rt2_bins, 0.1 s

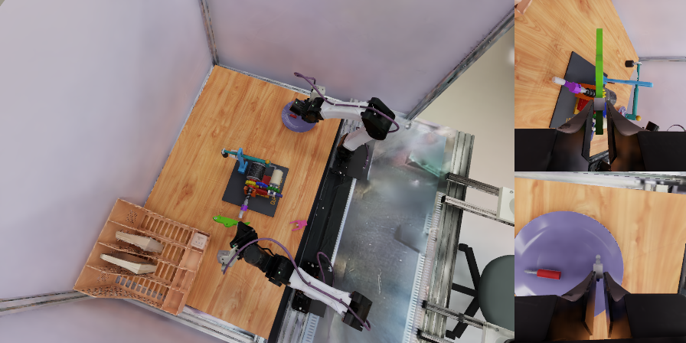R 210 -428 60, 3 -67 -74, -100 -8 3, 11. L 322 192 222, 82 -33 -47, 26 -51 82, 13. Camera 214 303 1349, 10 -28 -95, -94 -34 0

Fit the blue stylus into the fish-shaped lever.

0 128 128 128 128 128 128 255 128 128 128 128 128 128 255
